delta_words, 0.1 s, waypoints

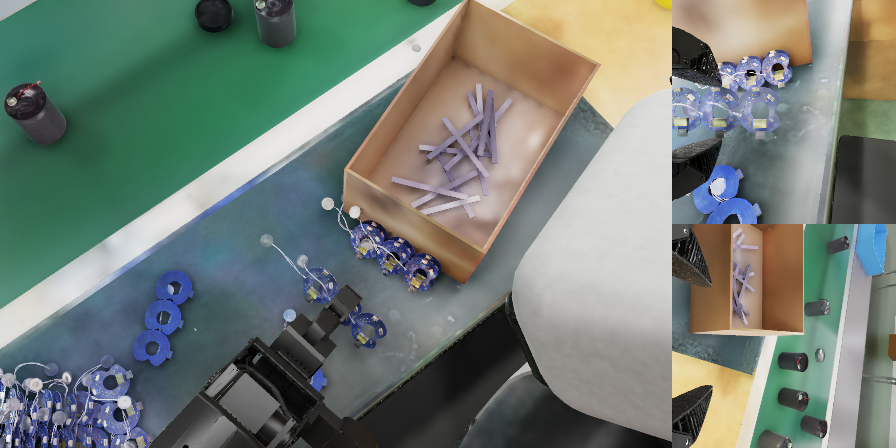R 411 736 475, -70 58 41, 51 2 86, 92. L 4 899 193, 37 75 55, -56 65 -51, 53. Camera 958, 0 95 33, 100 0 0

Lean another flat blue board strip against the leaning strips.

L right 60 down 21 away 62 tipaway 9 ccw 7 tipright 15 close 11
